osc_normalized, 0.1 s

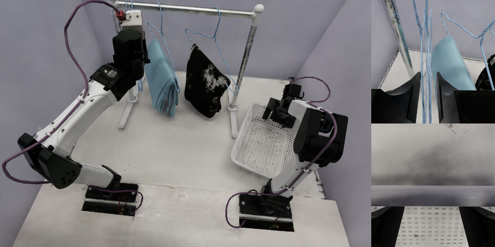R 388 -391 54, 47 -19 -86, -35 -94 1, 82. L 391 220 412, 97 22 -12, 22 -98 -2, 23. Camera -191 10 846, 55 3 -83, 9 -100 2

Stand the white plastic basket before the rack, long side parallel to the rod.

[0.089, -0.011, 0.000, 0.003, -0.001, 0.034, -0.78, 0.000, 0.000, 0.000, 0.000, 0.000, 0.000, 0.51]
